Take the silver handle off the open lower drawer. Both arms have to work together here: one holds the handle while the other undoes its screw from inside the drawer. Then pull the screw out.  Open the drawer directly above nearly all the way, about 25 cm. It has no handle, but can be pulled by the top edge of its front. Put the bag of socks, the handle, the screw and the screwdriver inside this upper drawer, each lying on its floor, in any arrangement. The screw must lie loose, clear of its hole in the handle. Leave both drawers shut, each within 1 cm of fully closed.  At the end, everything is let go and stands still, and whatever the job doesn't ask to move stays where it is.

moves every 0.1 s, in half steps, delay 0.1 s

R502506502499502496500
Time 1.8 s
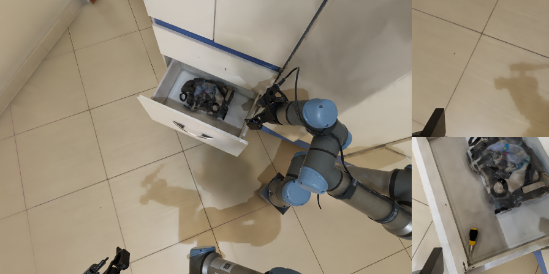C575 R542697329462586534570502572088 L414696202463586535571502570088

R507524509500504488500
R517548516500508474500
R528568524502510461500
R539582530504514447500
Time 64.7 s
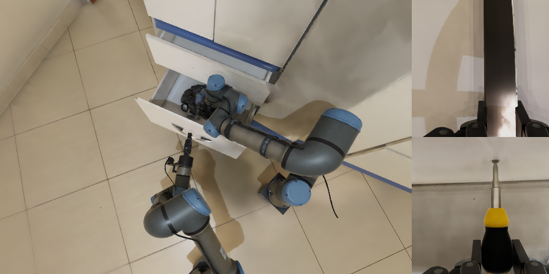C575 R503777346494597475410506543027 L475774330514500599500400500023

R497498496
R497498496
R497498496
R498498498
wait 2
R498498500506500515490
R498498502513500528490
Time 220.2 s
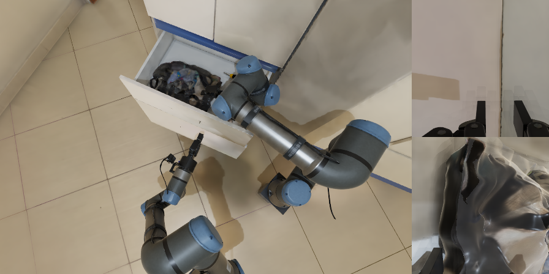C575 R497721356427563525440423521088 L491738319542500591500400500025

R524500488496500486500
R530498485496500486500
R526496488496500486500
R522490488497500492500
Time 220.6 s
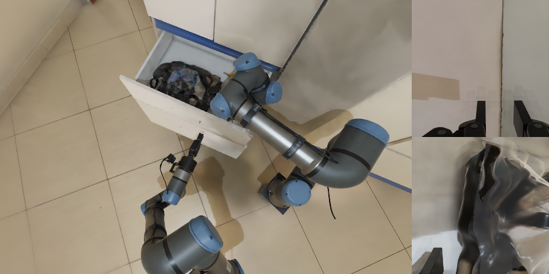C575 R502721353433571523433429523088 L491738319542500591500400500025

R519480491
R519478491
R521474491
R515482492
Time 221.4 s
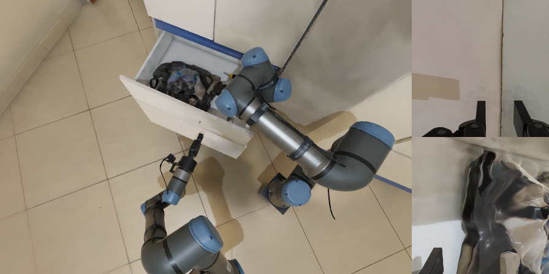C575 R507712351434572523432430523088 L491738319542500591500400500025

R507468495
R506478497
R504488497
hold
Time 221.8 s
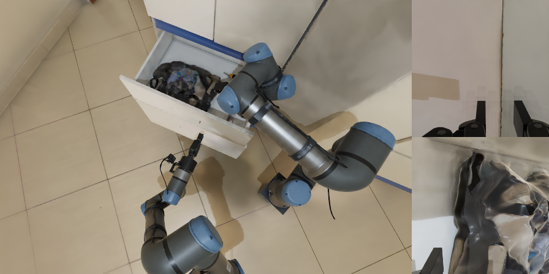C575 R508708351434572523432430523088 L491738319542500591500400500025

hold
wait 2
R502482500
R508434497
R517374489
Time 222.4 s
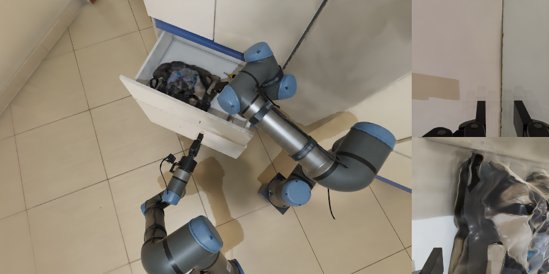C575 R508703350434572522432430523088 L491738319542500591500400500025

R529336479
R542328469
R547352464
R536402472
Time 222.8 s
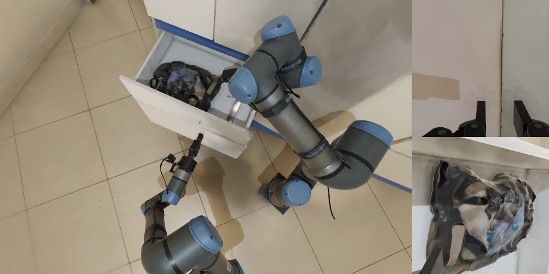C575 R515673345434572523432430523088 L491738319542500591500400500025

R518458487
R504492499
hold
hold
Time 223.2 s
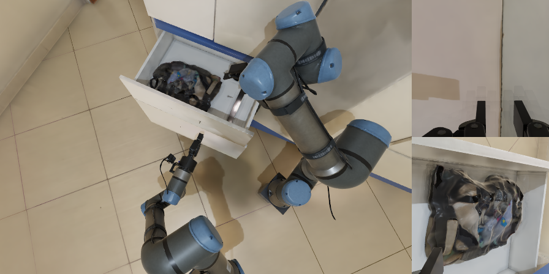C575 R517668343434572522432430523088 L491738319542500591500400500025

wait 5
L506500509500500500521
L509500519500500500521
L512500526500500500540
L512504524500500500529
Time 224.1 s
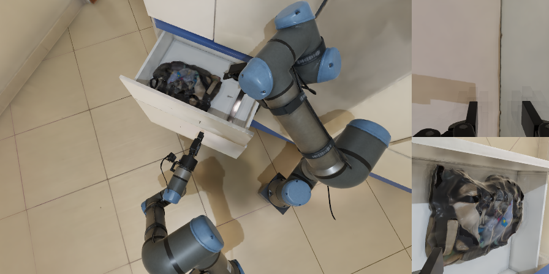C575 R517668343434572522432431523088 L492738321542500591500400500046

L514504524500500500540
L514504524500500500534
L515502528500500500522
L515502530500500500510
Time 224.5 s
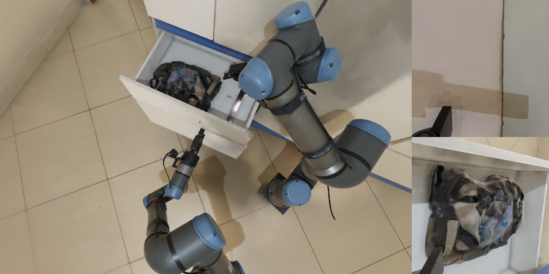C575 R517668343434572522432431523088 L494738326542500591500400500088

L515504532
L509504519
L509504521
L512504522
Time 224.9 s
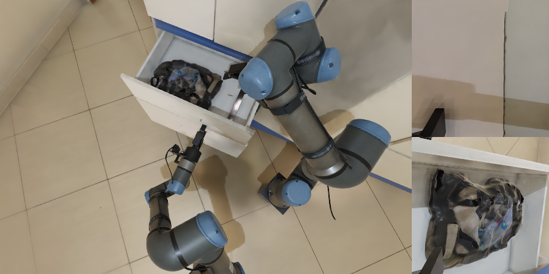C575 R517668343434572522432431523088 L496738330542500591500400500088

L515504532
L517504530
L517504532
L517504532
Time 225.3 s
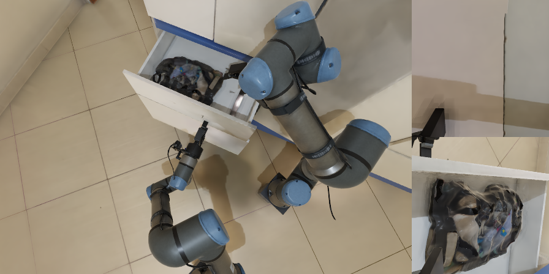C575 R517668343434572522432431523088 L498738335541500591500400500088

L517504532
L511504520
L511504520
L512504522
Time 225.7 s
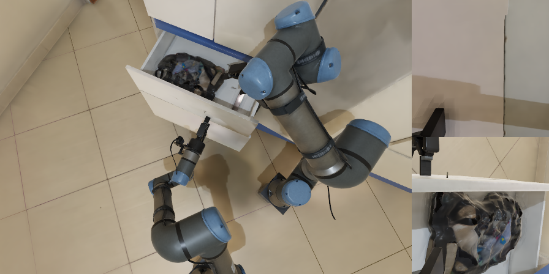C575 R517668343434572522432431523088 L500738339541500591500400500088

L517504532
L517504532
L517504532
L517504530
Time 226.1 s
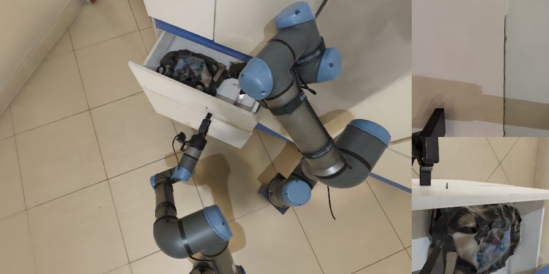C575 R517668343434572522432431523088 L503738345541500591500400500088

L517504530
L511504520
L512504522
L514504524
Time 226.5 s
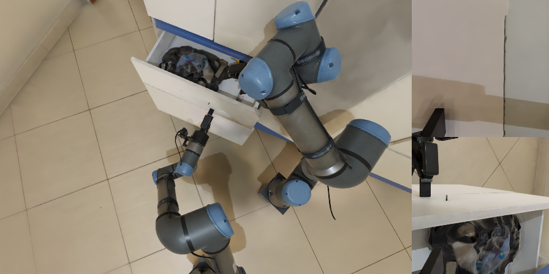C575 R517668343434572522432431523088 L505738349542500591500400500088

L517504532
L517504530
L517504530
L517504532
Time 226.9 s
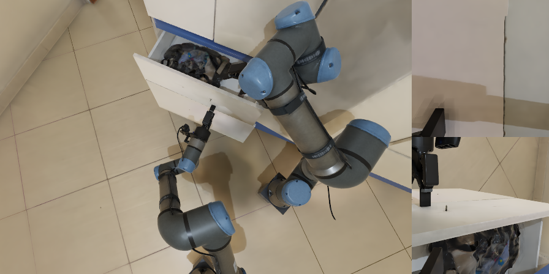C575 R517668343434572522432431523088 L507738354541500591500400500088

L517504532
L513504520
L511504520
L514504522
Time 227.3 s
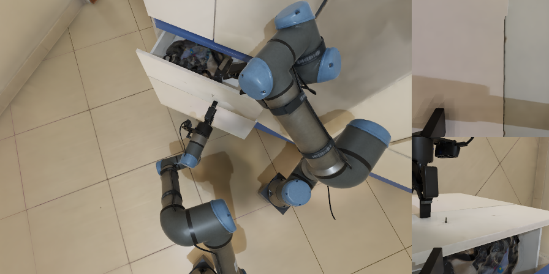C575 R517668343434572522432431523088 L509738358541500591500400500088

L517504532
L517504530
L517504532
L517506532
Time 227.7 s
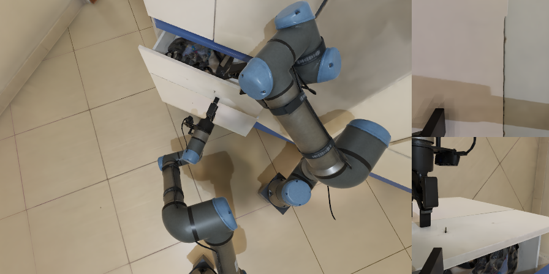C575 R517668343434572522432431523088 L511738363541500591500400500088

L517506532
L513506520
L513506520
L514504522
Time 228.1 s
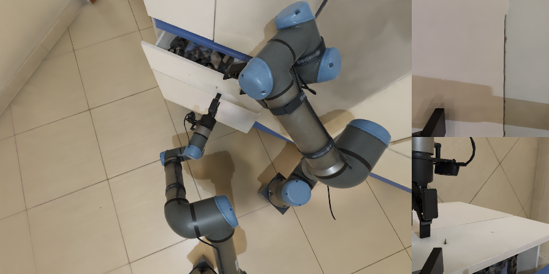C575 R517668343434572522432431523088 L514738368541500591500400500088

L517504532
L517504530
L517504532
L517506530
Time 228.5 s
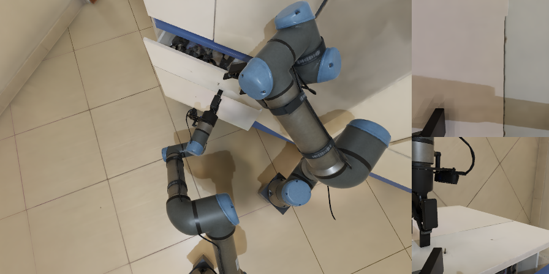C575 R517668343434572522432431523088 L516738374541500591500400500088

L517506532
L513506520
L514506522
L514506522
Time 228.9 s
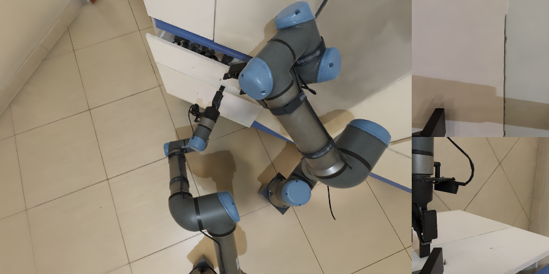C575 R517668343434572522432431523088 L518738378542500591500400500088

L517504532
L517504530
L517506530
L517506530
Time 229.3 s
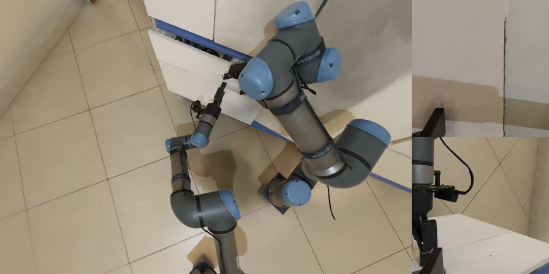C575 R517668343434572522432431523088 L521738383541500591500400500088

L517506532
L513506520
L513506520
L513506520
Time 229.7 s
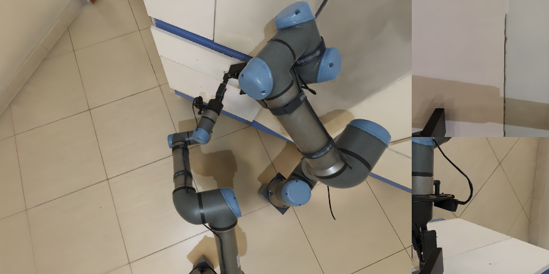C575 R517668343434572522432431523088 L522738387542500591500400500088

L514504526
L510506513
L507506505
L504506499
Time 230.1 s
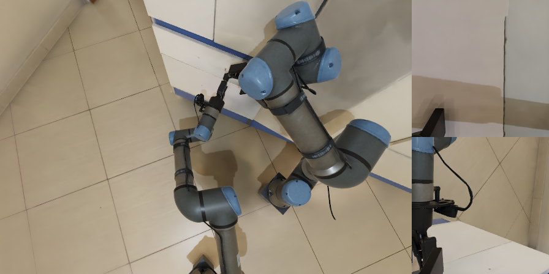C575 R517668343434572522432431523088 L524738390541500591500400500088

L502504502
L499504492
L496504485
L493504479
L491496483
L492496485
